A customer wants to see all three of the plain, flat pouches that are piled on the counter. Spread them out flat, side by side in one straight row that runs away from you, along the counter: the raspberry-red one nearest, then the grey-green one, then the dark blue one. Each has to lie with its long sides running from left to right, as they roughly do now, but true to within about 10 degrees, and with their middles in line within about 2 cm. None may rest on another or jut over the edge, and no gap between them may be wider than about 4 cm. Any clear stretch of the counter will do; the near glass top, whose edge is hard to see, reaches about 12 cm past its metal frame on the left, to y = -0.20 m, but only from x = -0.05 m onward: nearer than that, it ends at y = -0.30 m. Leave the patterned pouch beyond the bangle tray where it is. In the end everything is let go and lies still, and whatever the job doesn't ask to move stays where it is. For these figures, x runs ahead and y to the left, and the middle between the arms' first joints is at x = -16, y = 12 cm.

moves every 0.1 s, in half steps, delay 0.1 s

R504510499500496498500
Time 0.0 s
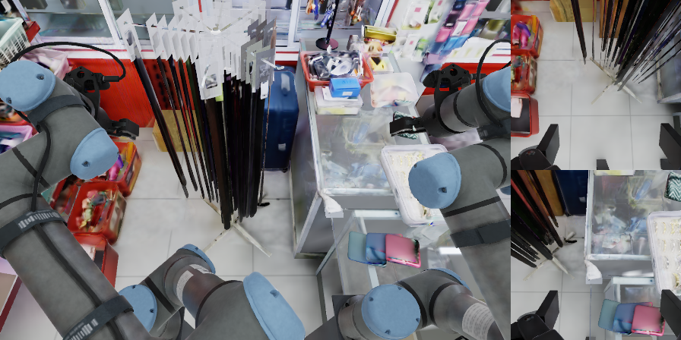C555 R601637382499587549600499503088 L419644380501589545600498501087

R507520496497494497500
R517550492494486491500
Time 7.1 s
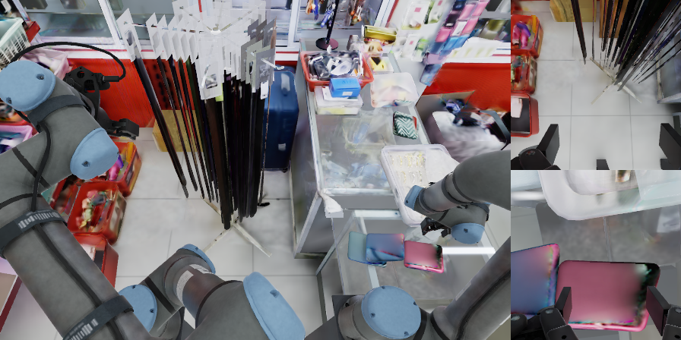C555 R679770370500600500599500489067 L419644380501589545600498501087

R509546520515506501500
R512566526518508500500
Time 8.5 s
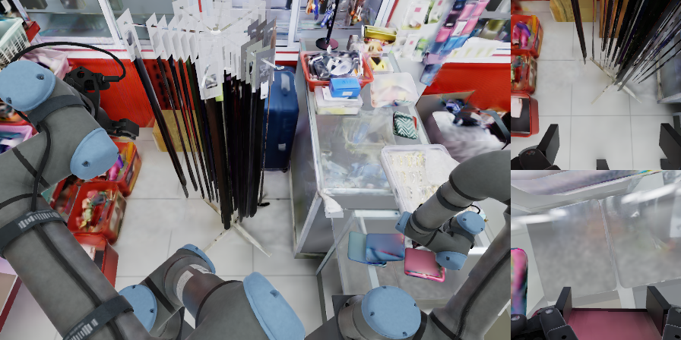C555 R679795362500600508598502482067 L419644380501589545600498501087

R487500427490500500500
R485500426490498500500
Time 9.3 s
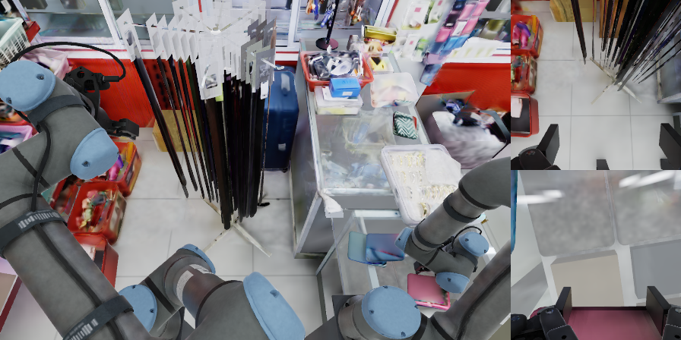C555 R674794337500600500599500488067 L419644380501589545600498501087

R486502425500488500500
R485502426500488500500
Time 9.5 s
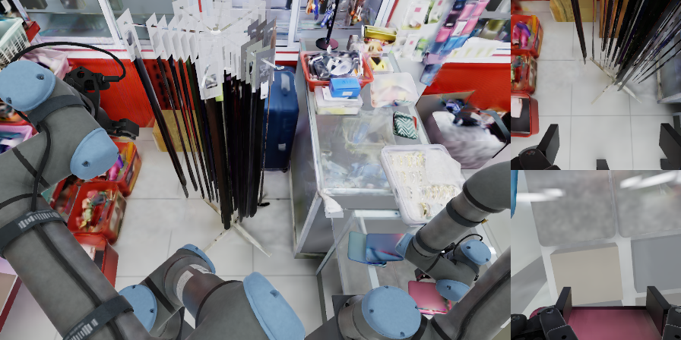C555 R673794330500600501600500491067 L419644380501589545600498501087

R485502426498488500500
R487502427498486500500
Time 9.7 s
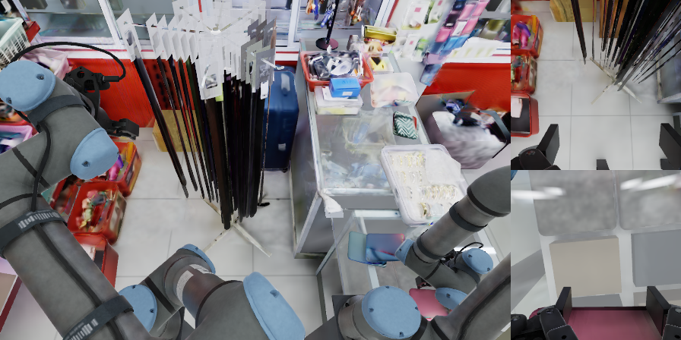C555 R671794324500600500600500495067 L419644380501589545600498501087

R491502443498488500500
R492502459500492500500
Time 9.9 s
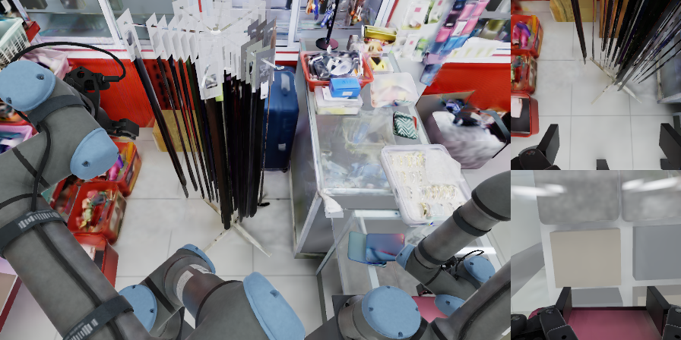C555 R670794318500600500600500500067 L419644380501589545600498501087

R495502481
R495502489
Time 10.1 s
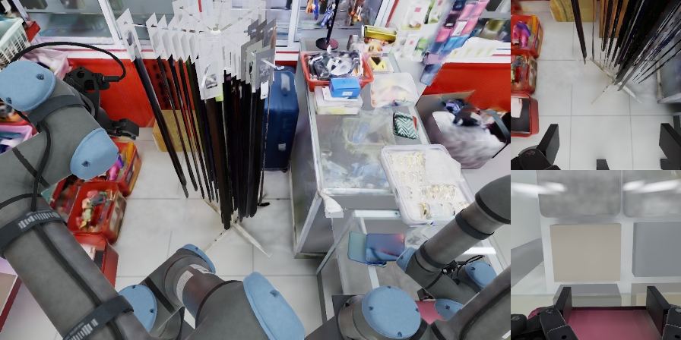C555 R670794316500600500600500501067 L419644380501589545600498501087

hold
hold
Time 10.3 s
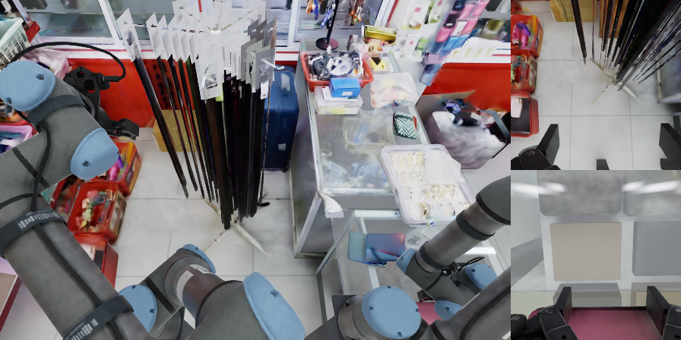C555 R670794316500600500600500501067 L419644380501589545600498501087

R498492500
R497482505
R496450509
R496428511
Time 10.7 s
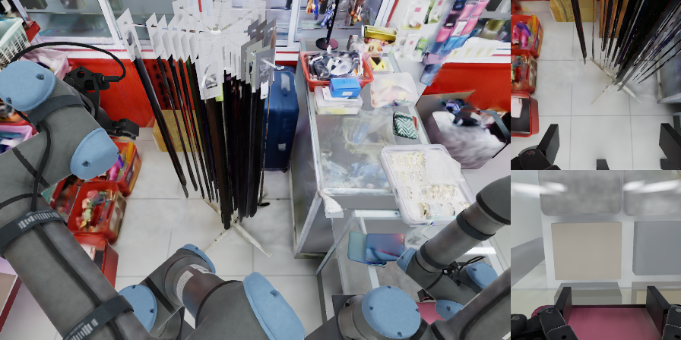C555 R670791316500600500600500501067 L419644380501589545600498501087

R487400522500498500506
R475392533500496500506
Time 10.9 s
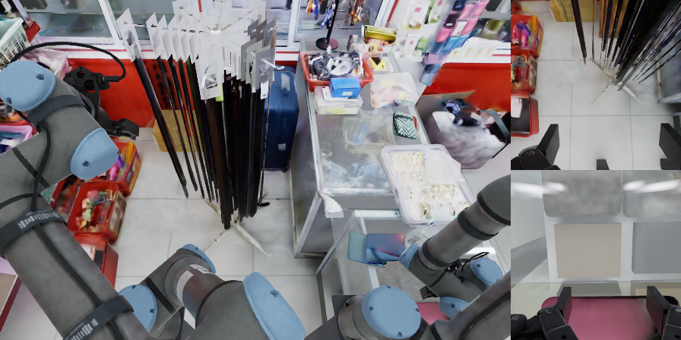C555 R669783317500600500600500501067 L419644380501589545600498501087

R447404562500492500509
R429426581500490500500
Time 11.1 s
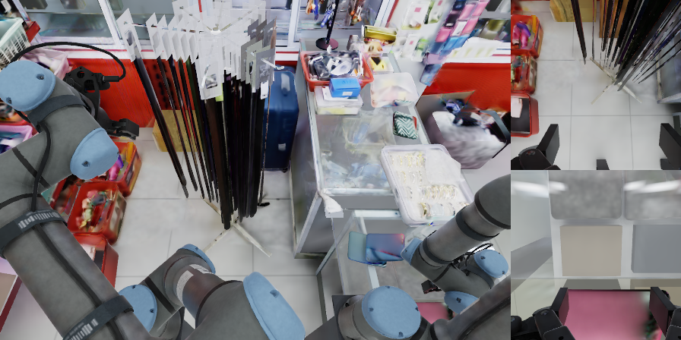C555 R665773322500600500600500503073 L419644380501589545600498501087

R408452600500488500505
R403462605500488500500
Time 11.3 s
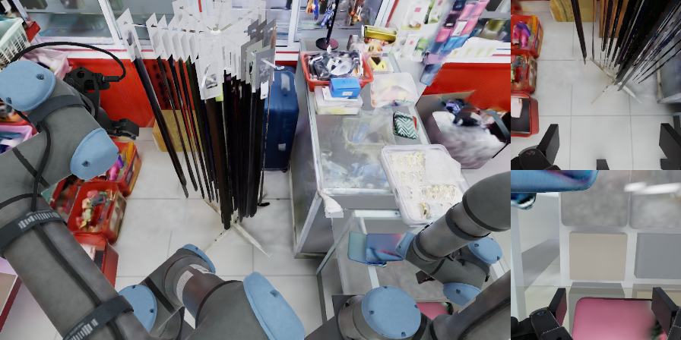C555 R658768331500600500600500507076 L419644380501589545600498501087

R398470608500486500505
R398470608500486500500
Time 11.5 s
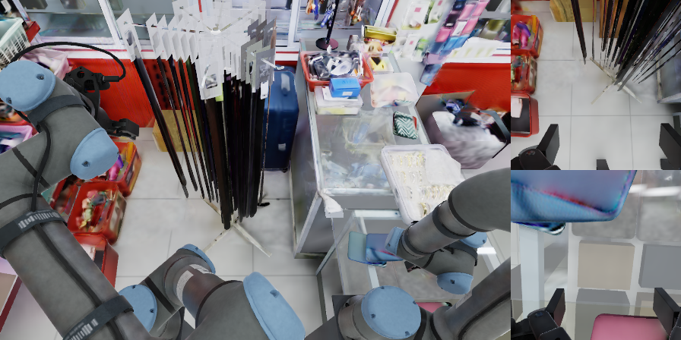C555 R648765341500600500599500511078 L419644380501589545600498501087

R398468608500486500505
R399468610500486500500
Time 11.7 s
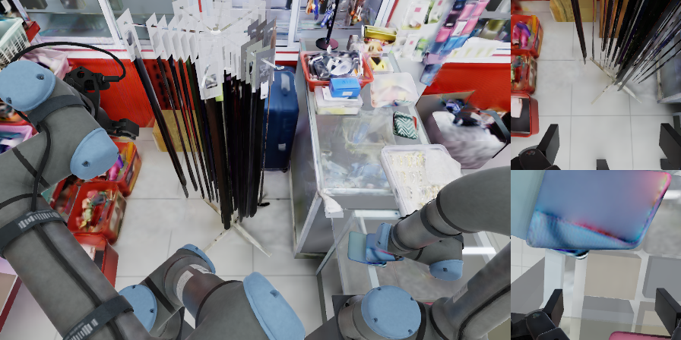C555 R639763350500600500599500515081 L419644380501589545600498501087

R400468608500486500500
R402470605500486500500
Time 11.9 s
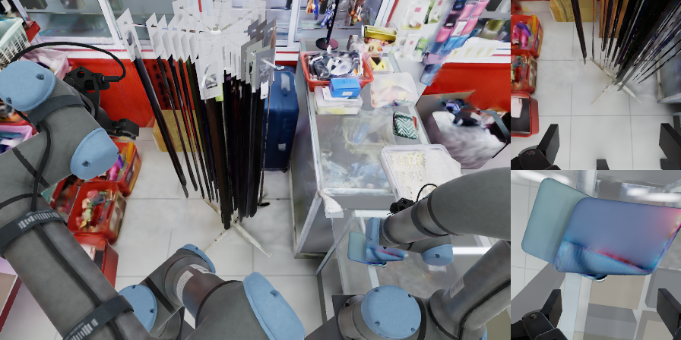C555 R630760360500600499598500520083 L419644380501589545600498501087

R416474590500488500500
R432478576500490500500
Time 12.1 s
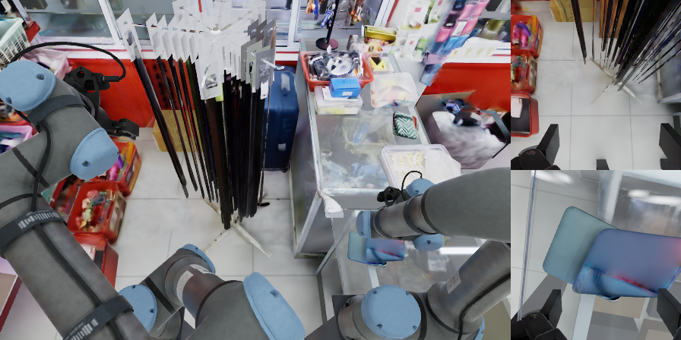C555 R622757369500600499597500524083 L419644380501589545600498501087

R456486547
R469490534
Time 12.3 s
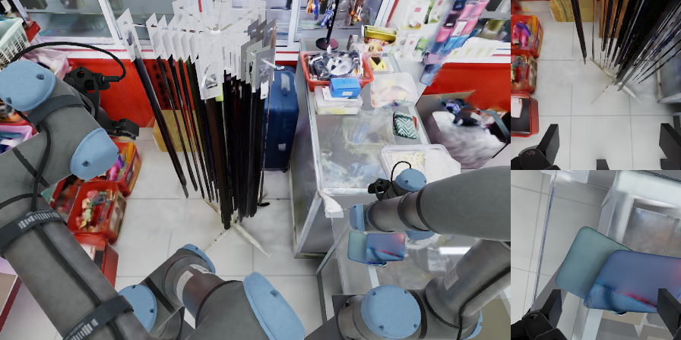C555 R617756374500600499597500526083 L419644380501589545600498501087

R487496513
R494498508
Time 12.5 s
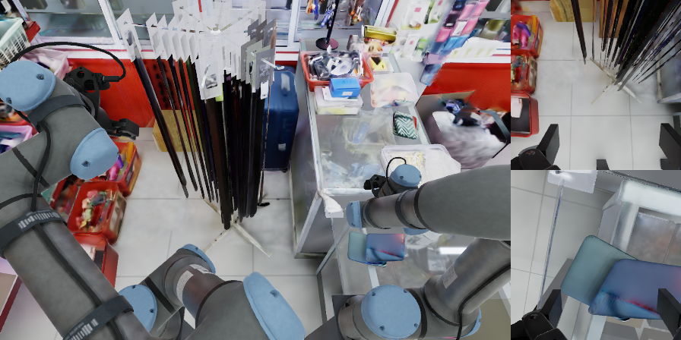C555 R615755376500600499597500526083 L419644380501589545600498501087

hold
hold
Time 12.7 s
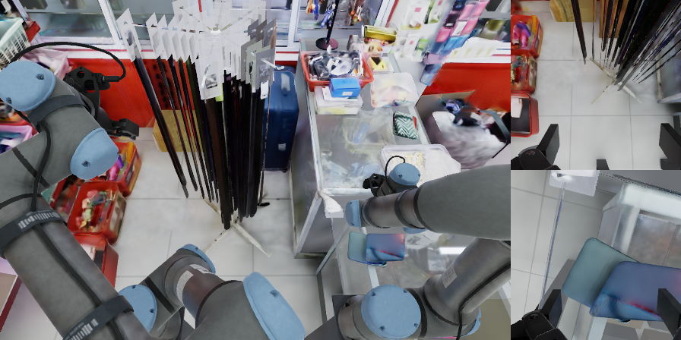C555 R615755376500600499597500526083 L419644380501589545600498501087

R499510502
R499520504
R496550511498498499500
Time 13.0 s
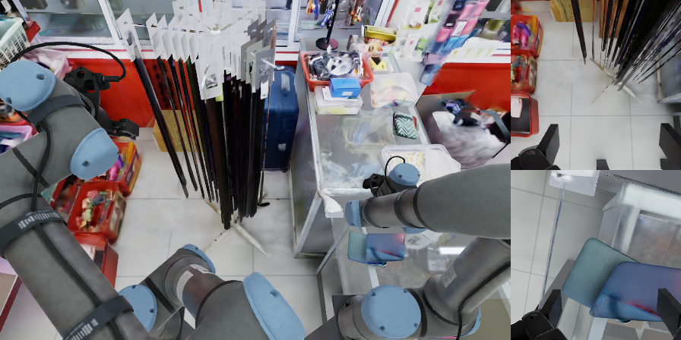C555 R615757376500600499597500526083 L419644380501589545600498501087

R494570518496498499500
R492604527493498497500
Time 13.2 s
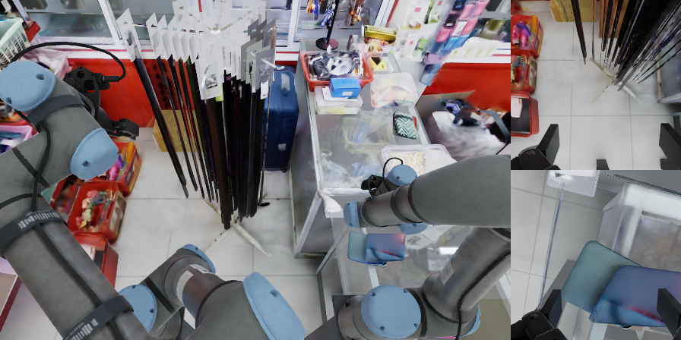C555 R614763378501600498596500527083 L419644380501589545600498501087

R491620531491500498500
R492628527491500498500
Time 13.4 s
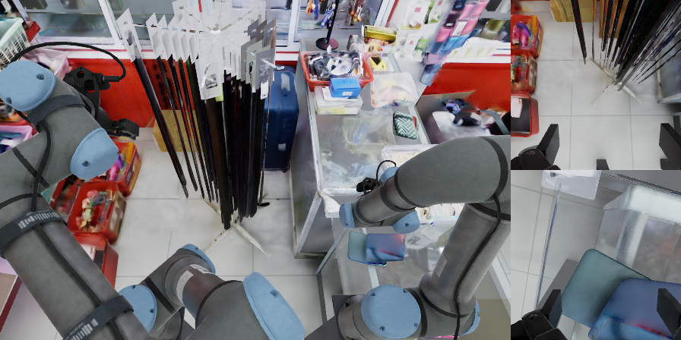C555 R614773381501600496596500527083 L419644380501589545600498501087

R493618522494500499500
R496592509
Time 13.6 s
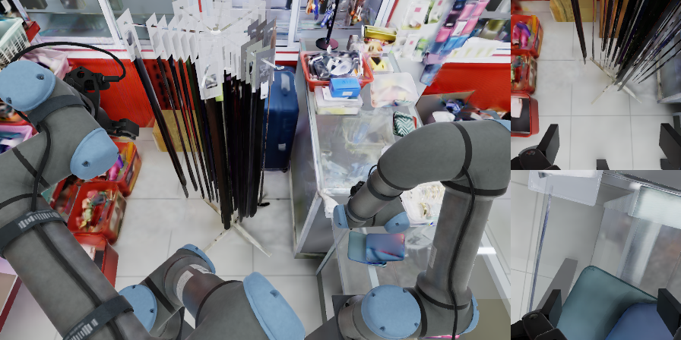C555 R613784383502600493596500527083 L419644380501589545600498501087

R497572505
R501548496
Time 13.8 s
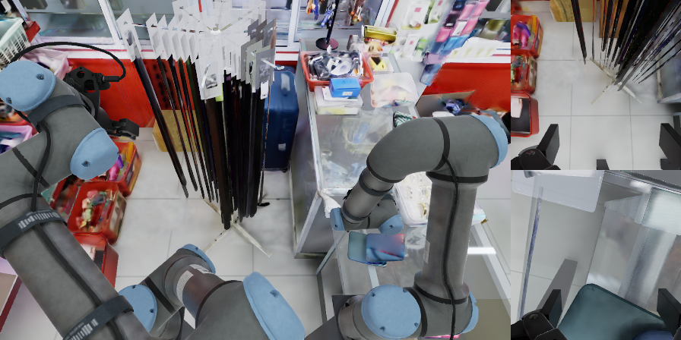C555 R613791383502600493596500527083 L419644380501589545600498501087

R501538496
R506520480
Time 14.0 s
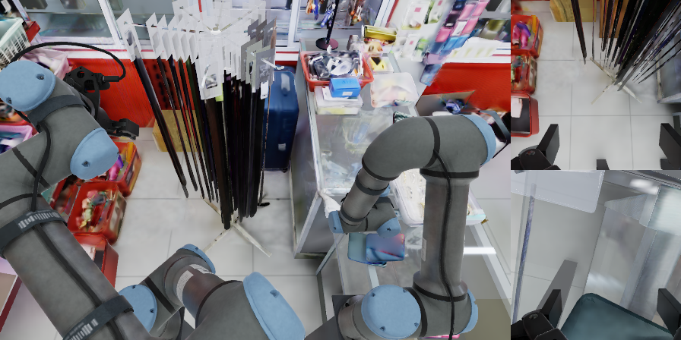C555 R613795383502600493596500527083 L419644380501589545600498501087

R510510471
R523502458500498500500
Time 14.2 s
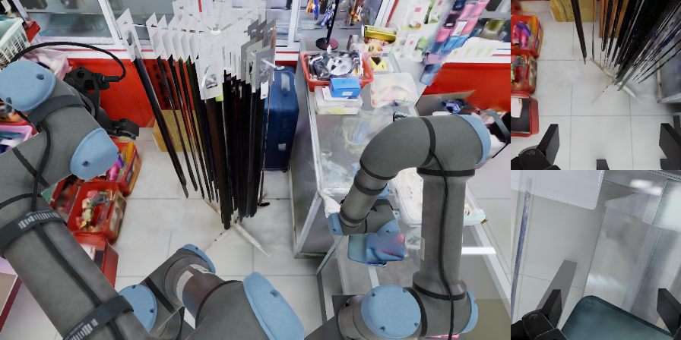C555 R613796381501600493596500527083 L419644380501589545600498501087

R533502455500494500500
R544500453500492498500
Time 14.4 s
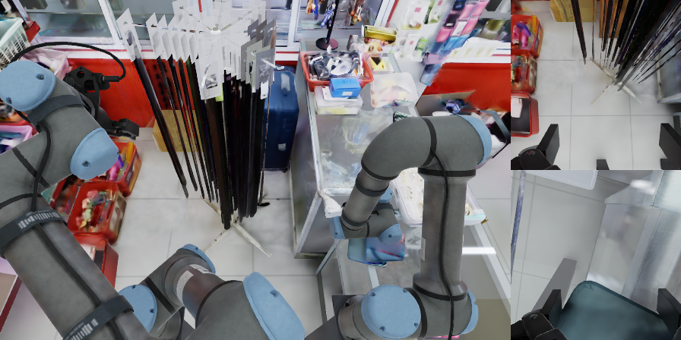C555 R616796377501600493596500528083 L419644380501589545600498501087

R549500454500490498500
R551500455500490500500
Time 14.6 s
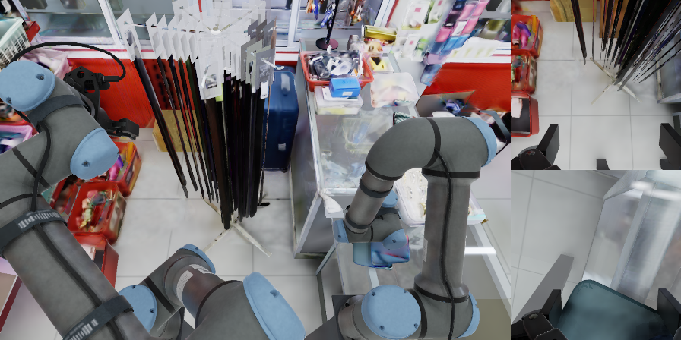C555 R620796373502600493595500531083 L419644380501589545600498501087

R551502455500490500500
R549500456500490500500
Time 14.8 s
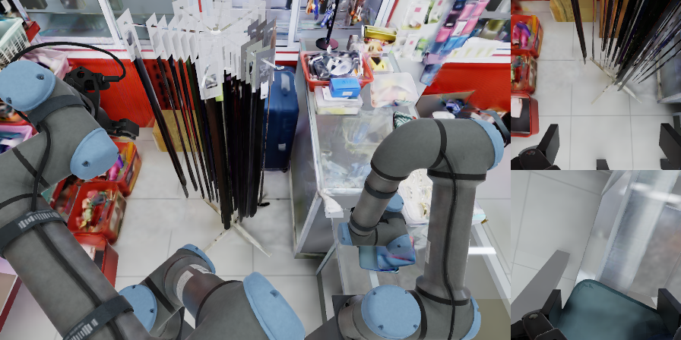C555 R625796369502600494594500534083 L419644380501589545600498501087

R551500455500490500500
R552500457500490500500
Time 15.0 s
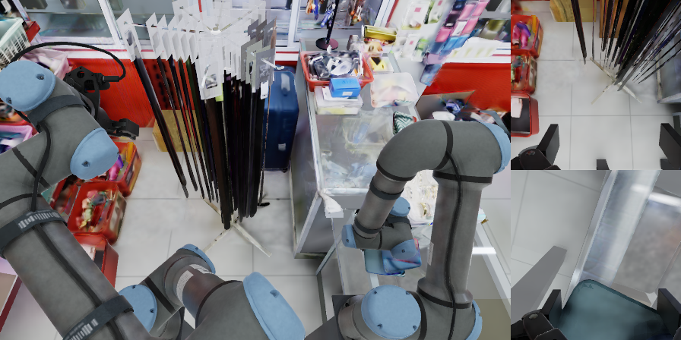C555 R629796365503600494593500537083 L419644380501589545600498501087

R552502459500490500500
R552502459498490500500
